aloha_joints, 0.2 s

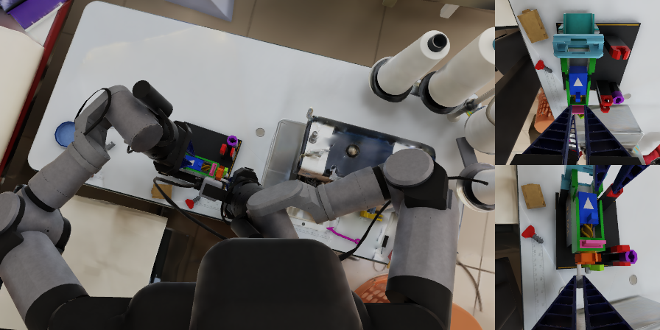R joints -71 -33 95 -118 -22 64 -44, 296 46 98, 39 40 -83, 91 -32 27, 11. L joints -46 49 -38 -99 74 88 -29, 346 137 149, -7 -23 -97, 95 -32 1, 19. Camera 145 -1 1159, 18 0 -98, 0 -100 0
[-0.797, 0.856, -0.657, -1.730, 1.295, 1.536, -0.502, 0.18, -1.244, -0.577, 1.661, -2.056, -0.381, 1.123, -0.768, 0.10]

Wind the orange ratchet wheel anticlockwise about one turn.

[-0.797, 0.856, -0.657, -1.730, 1.295, 1.536, -0.502, 0.19, -1.237, -0.575, 1.663, -2.048, -0.372, 1.121, -0.764, 0.00]
